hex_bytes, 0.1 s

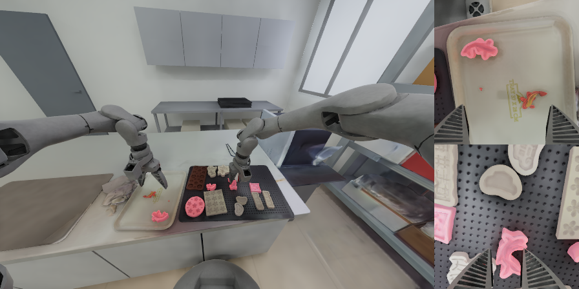R 125 589 511, -3 98 17, -98 0 -22, 44. L -315 528 419, 0 100 0, -100 0 10, 119. Base. Camera 644, 1 54 84, 100 -3 0

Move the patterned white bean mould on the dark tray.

9348327D27F185F7956D6800800800800800800020800800800
